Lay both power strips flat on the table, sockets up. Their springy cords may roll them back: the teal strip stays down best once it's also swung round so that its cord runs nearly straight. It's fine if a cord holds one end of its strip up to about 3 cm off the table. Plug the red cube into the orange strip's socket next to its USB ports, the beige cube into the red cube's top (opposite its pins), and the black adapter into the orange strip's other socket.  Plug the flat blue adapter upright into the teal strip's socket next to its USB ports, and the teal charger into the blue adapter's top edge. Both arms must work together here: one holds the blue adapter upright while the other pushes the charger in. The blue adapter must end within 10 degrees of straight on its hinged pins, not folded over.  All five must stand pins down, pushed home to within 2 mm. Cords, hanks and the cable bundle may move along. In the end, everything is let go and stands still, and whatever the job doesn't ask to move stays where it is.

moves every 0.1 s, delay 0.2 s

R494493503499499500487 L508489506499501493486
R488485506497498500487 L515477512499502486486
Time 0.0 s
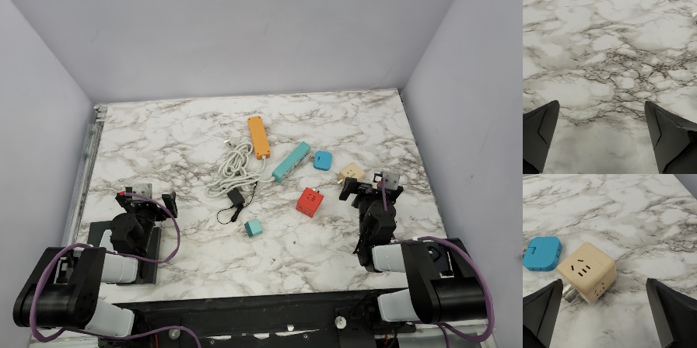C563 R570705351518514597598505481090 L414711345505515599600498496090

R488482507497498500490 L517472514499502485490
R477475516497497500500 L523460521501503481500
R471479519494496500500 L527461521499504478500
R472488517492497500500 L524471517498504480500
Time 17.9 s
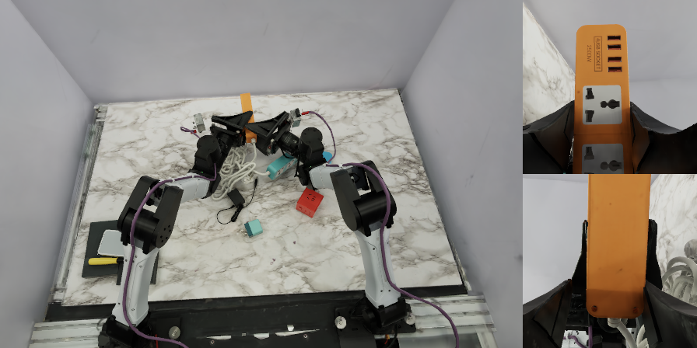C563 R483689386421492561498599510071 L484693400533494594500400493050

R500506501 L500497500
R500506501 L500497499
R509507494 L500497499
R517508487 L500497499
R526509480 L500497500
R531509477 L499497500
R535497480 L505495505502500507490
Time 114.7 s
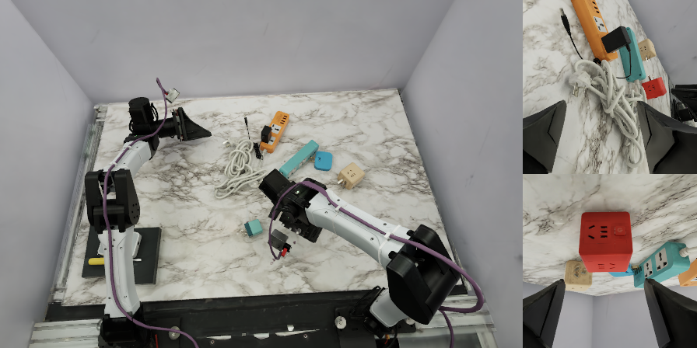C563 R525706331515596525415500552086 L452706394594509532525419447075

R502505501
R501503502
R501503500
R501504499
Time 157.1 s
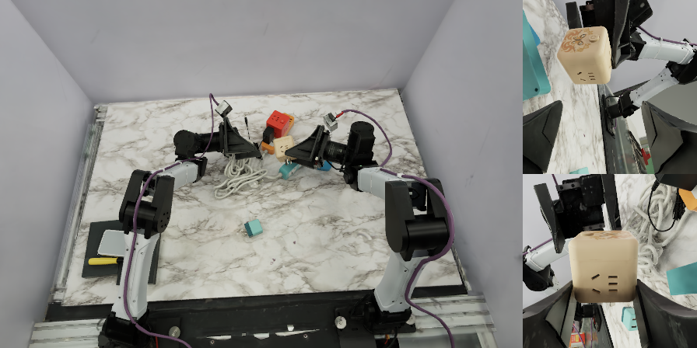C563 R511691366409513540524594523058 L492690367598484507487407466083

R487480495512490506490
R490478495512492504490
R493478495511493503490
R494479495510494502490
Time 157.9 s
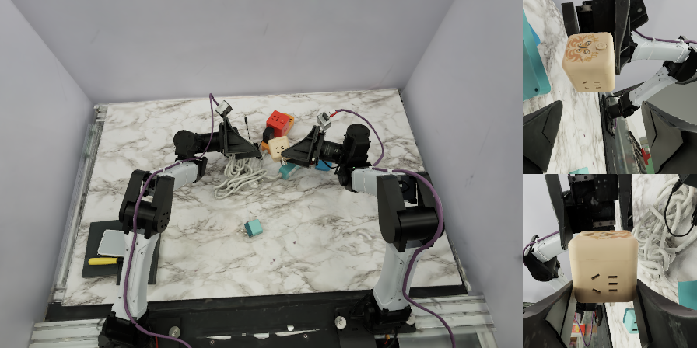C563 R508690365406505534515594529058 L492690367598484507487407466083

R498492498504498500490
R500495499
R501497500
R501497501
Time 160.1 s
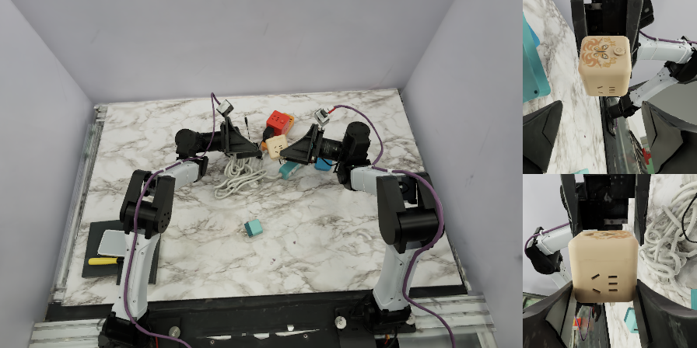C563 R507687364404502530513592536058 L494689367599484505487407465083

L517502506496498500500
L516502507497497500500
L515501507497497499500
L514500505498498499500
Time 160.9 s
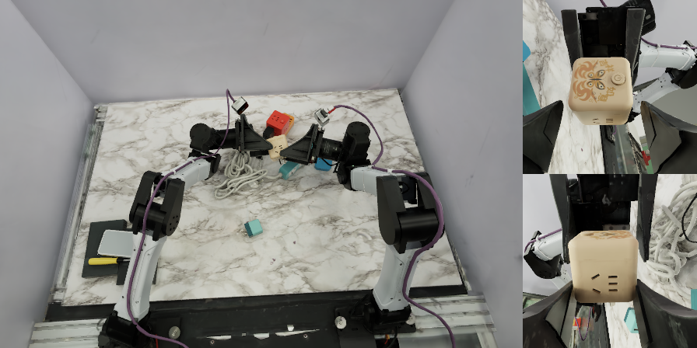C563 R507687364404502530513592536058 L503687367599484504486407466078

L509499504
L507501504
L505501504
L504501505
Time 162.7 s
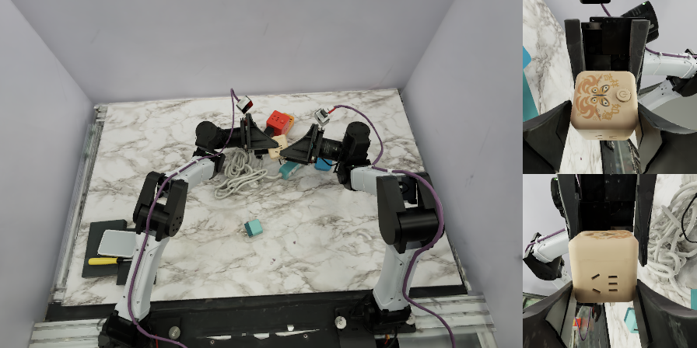C563 R507687364405502530513593536058 L507687369598483506486407467060

L499501499500500500460
L499501499500500500460
hold
hold
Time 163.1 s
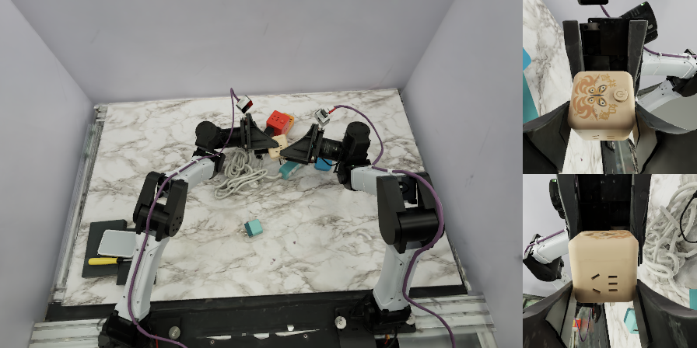C563 R507687364405502530513593535058 L507687369598483506486407467058

R500499500500500501523
R500499500500500501523
R500499500501500500522
R500502499
R500504499497500500500 L499498499
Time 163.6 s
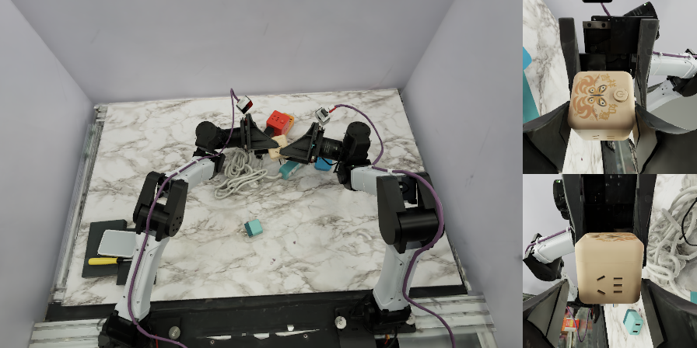C563 R507686364405501530513592538078 L507688369598483506486407467058

R500504499497500500500 L500498499
R500504499497500500500 L500497499
R511504495497500500500 L500496500
R521504492497500500500 L500496500
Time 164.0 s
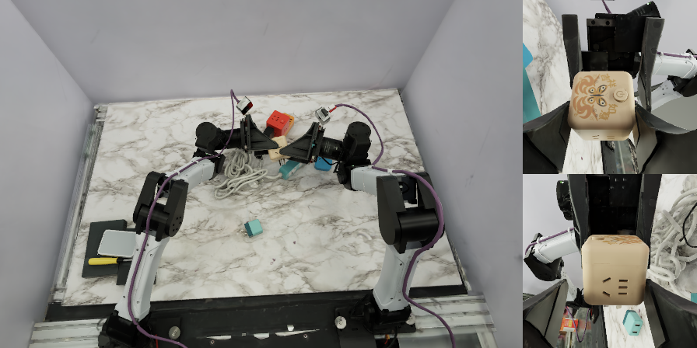C563 R507686364405500530513591538079 L507688369598484506487406467058

R530504487497500500500 L497491502505496504490
R535504484497499500500 L494486505510491508490
R526502499499498501500 L492482507512488511490
R515502516500497503500 L492469509516487511490
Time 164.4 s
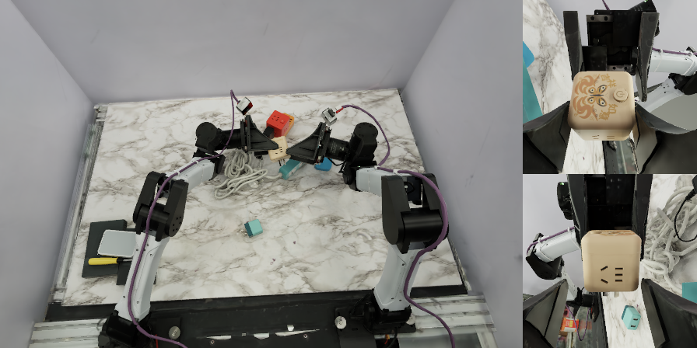C563 R513686364405501533513592537079 L506690368599485507489406467058

R507503525501497503500 L493466511517488510490
R504506535501497504500 L493473512516487510490
R506509537500498505500 L492484512513487512490
R506507536500499505500 L492492511510487511490
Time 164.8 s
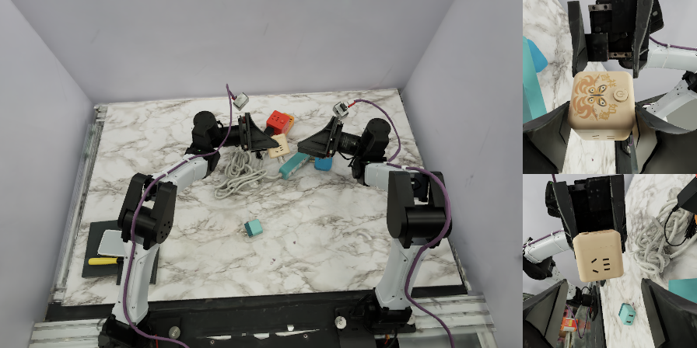C563 R519684370406498533512591539079 L505684369599494515501411454058

R507506538500500505500 L492491512510487512490
R508505539500500505500 L491487512512487512490
R508504537500500505500 L492483510512489511490
R505507524499500503500 L493480511515488512490
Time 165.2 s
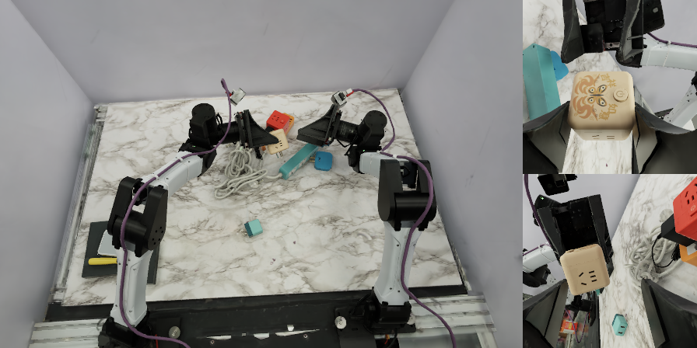C563 R520685382405493532507591541079 L504683373597503526516416448058

R503510509497500502500 L493479512516487513490
R501510502497500501500 L494480516518486515490
R501508501 L496479517519485515490
R501509501 L499478519520485515490
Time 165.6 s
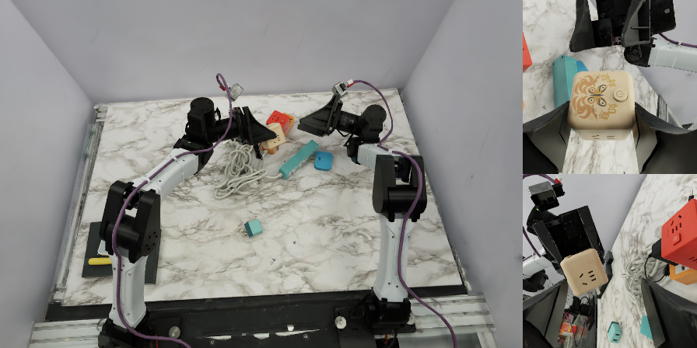C563 R521684389406490531504591542079 L501682377592511539533425442058

R501509501 L501473522521485515490
R501509502 L501469527523485515490
R501509501 L502465530524485514490
R501506501 L502467533524485514490
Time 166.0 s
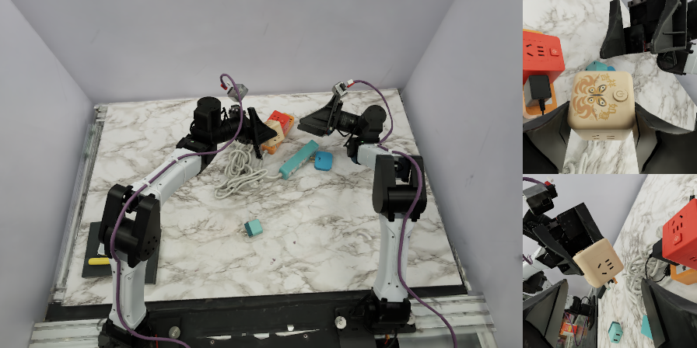C563 R521684389406490531504591542079 L500685383582521552553440440058

L503474534523485514490
L504483536522484515490
R500498500 L506495539520484516490
L506505540518483517490
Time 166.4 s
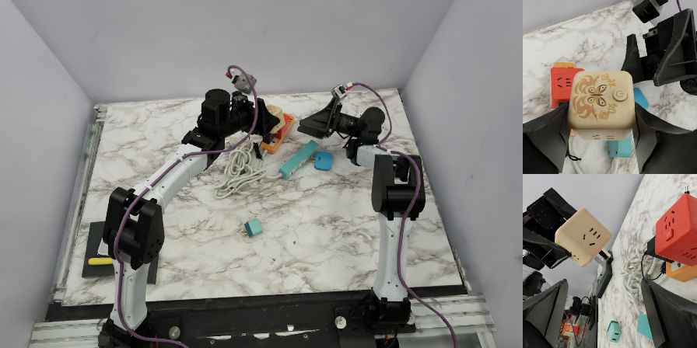C563 R521687389406490532504592540079 L500678391571520567569461438058

L506508539516484516490
L502502530513487512490
L501497526513489509490
L500493522512490507490
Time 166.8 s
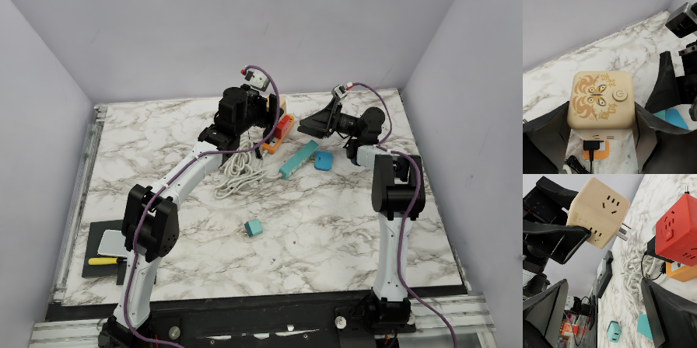C563 R521687389406490532504591540079 L502681401558520579581482444058

L502489519512493505490
L503492514510495503490
L504494510509497501490
L505492508508498499490
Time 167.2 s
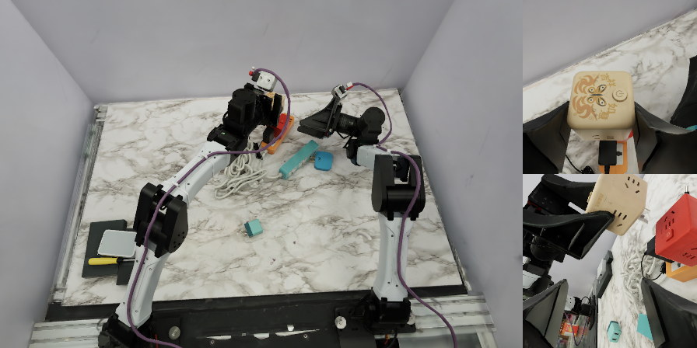C563 R521687389406490532504591540079 L501684407549520585587494451058

L505492507508499498490
L505495505507500497490
L505498504507500497490
L505502503506500497490
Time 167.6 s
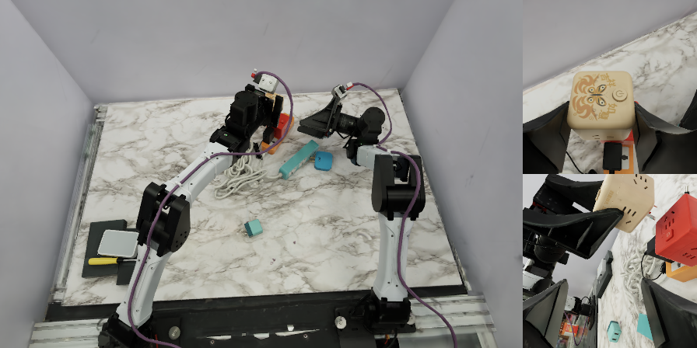C563 R521687389406490532504591540079 L501685408547518586588497453058

L505501502505500498490
L505498502504501498490
L506496502504501498490
L506496502504501498490
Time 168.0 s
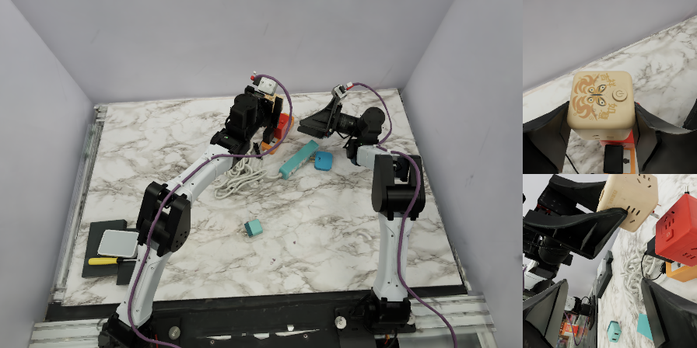C563 R521687389406490532504591540079 L501687408547516587588498453058

L506497502503501498490
L505498501503501499490
L504498501
L502497500
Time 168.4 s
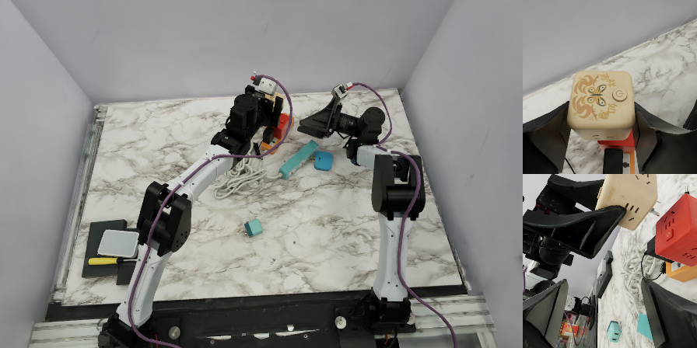C563 R521687389406490532504591540079 L502686409547513587588498453058

L501496500
L500496501
L500497500
L500498500
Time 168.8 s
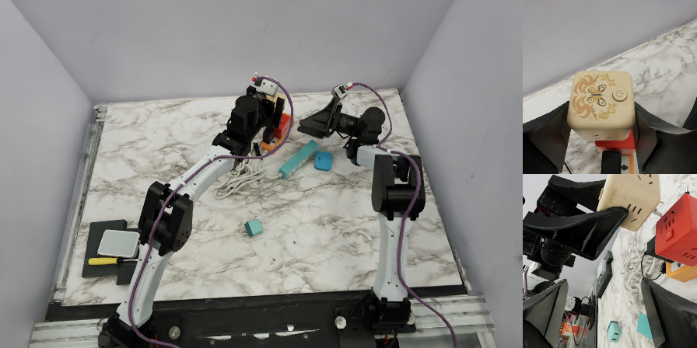C563 R521687389406490532504591540079 L502686409547512587588498452058

L500498500
L500498500
L500498500
L500498500
L500498500
L500498500
L500498500
L500498500
L502498499500501500490
L504499498500503499490
L505499497500504499490
L506498497500504499490
L505498497500503499490
L503499498
L502498499
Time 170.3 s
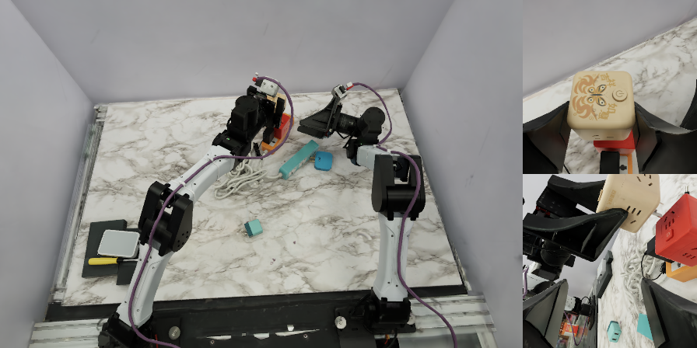C563 R521687389406490532504591540079 L503686409549512586587498451058

L502498499
L502499499
L502499499
L501499499
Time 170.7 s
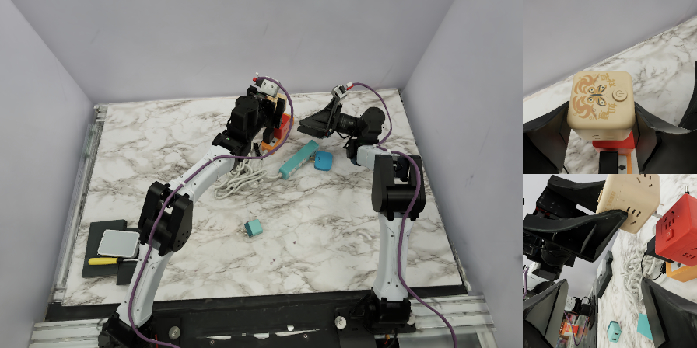C563 R521687389406490532504591540079 L503686408550512586587498450058

hold
hold
hold
L501501500499500500490
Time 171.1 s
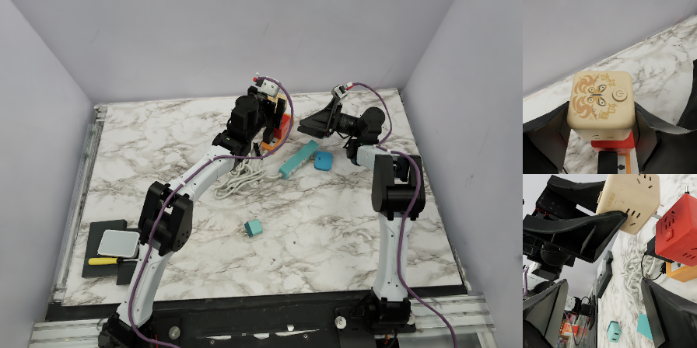C563 R521687389406490532504591540079 L504686408550512585586498449058

L501503499
L501505500
L501506500499501501490
L501508500
L501509500
L501511500
L500512501498500501490
L500514501
L500516501497500502490
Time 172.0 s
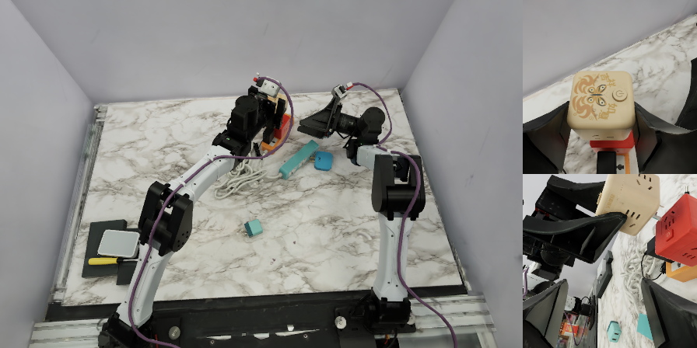C563 R521687389406490532504591540079 L504686408551512585586498449058

L500516501497500502490
L500516501497500502490
L500513501
L500511501
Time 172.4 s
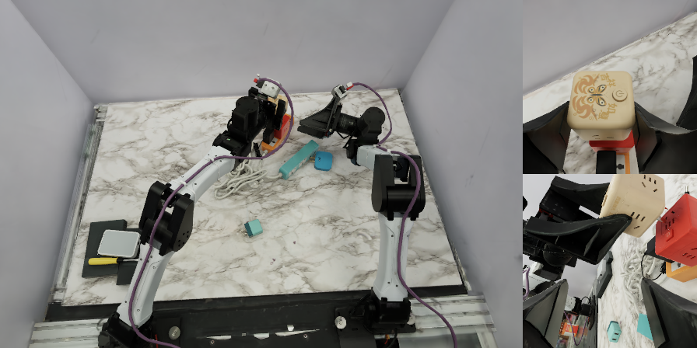C563 R521687389406490532504591540079 L504688408551513585586498449058

L499509501
L499508501
L499507501
L499507501
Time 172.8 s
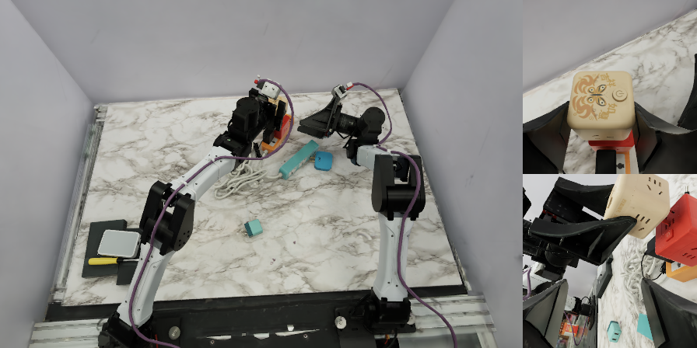C563 R521687389406490532504591540079 L504689408551514585586498448058

L499506500
L499505500
L499505500
L499504500
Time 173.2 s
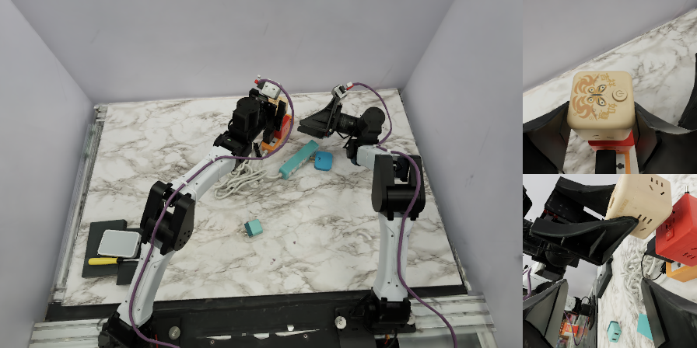C563 R521687389406490532504591540079 L505690408551514585586497448058

L499502500
L500498500
L500496500
L500496500
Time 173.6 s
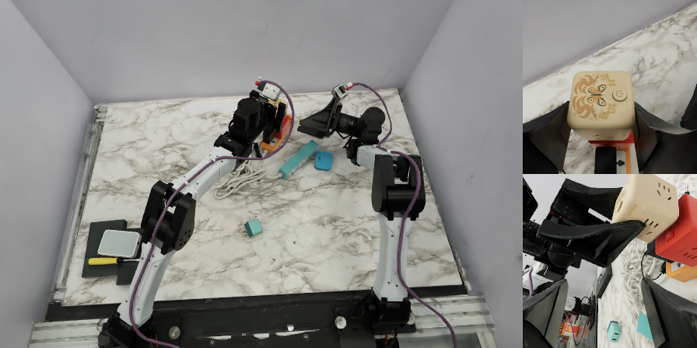C563 R521687389406490532504591540079 L504692408551516584586497448058

L500496500
L500496500
L500496500
L500496501
L499496501
L499501500502499499490
L499507499
L498518497499499502490
L496531495496499504490
L495544492492499506490
L493555490488499508490
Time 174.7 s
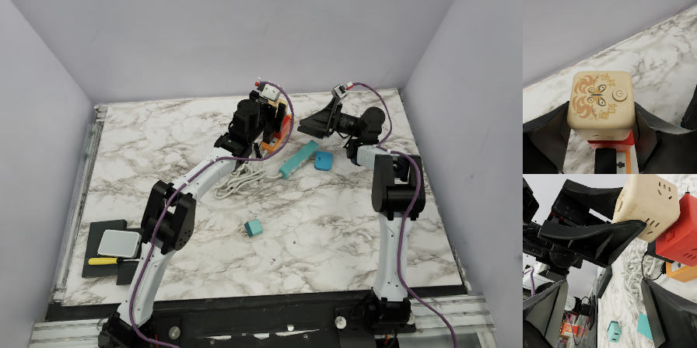C563 R521687389406490532504591540079 L504692408551515584586497448058

L492566488485499510490
L489580484481499513490
L490579484481499513490
L490579484481499513490
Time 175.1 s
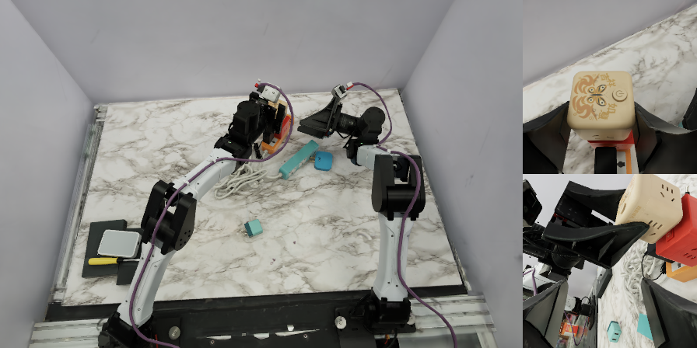C563 R521687389406490532504591540079 L504693408551515585586498449058

L490578484482499513490
L490578484482499513490
L490578484481499513490
L490578484481499513490
L490577484482499512490
L490573484482500512490
L489582481479500514490
L489581480478500515490
L489581480477500515490
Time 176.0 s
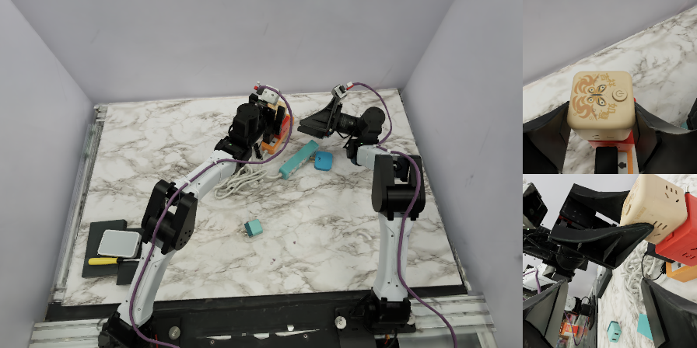C563 R521687389406490532504591540079 L504694408551513585586498449058

L489581480477500515490
L489581480477500515490
L489581480477500515490
L489580480477500515490
L489581480477500515490
L489580480477500515490
L489581480477500515490
L489580480477501515490
L489581480477500515490
L489581480477500515490
L489581480477500515490
L500500500500500500490
hold
L500502500
L500505499
L500505499
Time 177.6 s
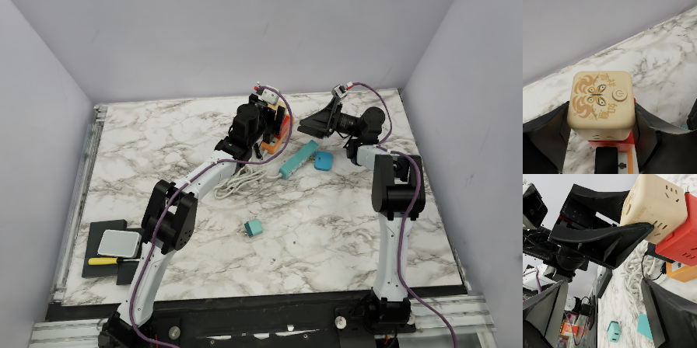C563 R521687389406490532504591540079 L504694408551513585586498449058

L499505499
L500504499498500501520
L499502499498500501520
R503500497507500496500 L495494492498500501520
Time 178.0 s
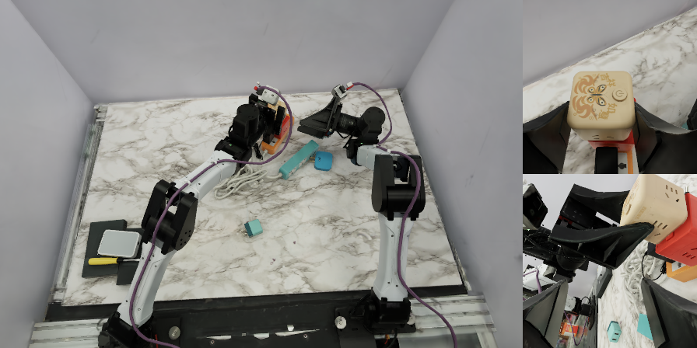C563 R521687389406490532504591540079 L504694408551513585586498449058

R505501493513500491500 L492469487
R507501490520500487500 L486453481503500499500
R509504486523500484500 L484444478503500499500
R510511485523499482500 L485438478505500498500
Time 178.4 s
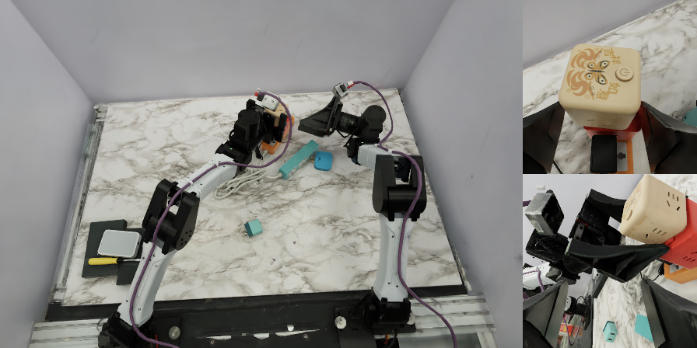C563 R522685389406491532507589546079 L503701406550518584586497449077

R509519484522499482500 L486430479507500497500
R506524487514498487500 L492424488510500495480
R503526489507498492500 L499410499515500491480
R501526492501497496500 L504402506519500489485
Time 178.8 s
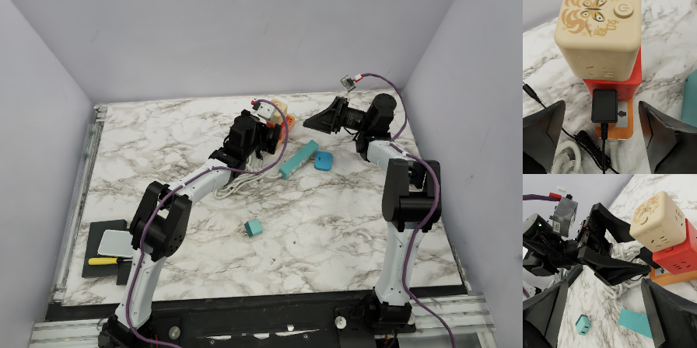C563 R525681387406496533520572567079 L497708396548532581586497450075

R500524492498497498500 L504404508519500488500
R500520492497497498500 L504407508519500489500
R500519492497497499500 L504408508518500489500
R500516493497498500500 L504411508518500489500
